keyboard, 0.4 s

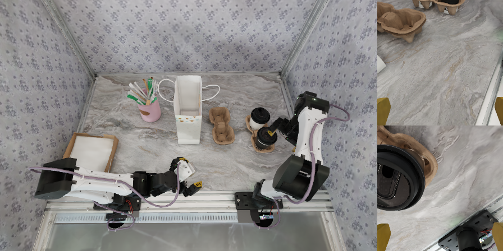R 380 772 368, -1 100 -2, 71 -1 -71, 92. L 9 835 259, 74 49 46, 52 1 -85, 93. Camera 952, -1 87 50, 100 1 0

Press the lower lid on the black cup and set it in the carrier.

R> d4 r2 s10
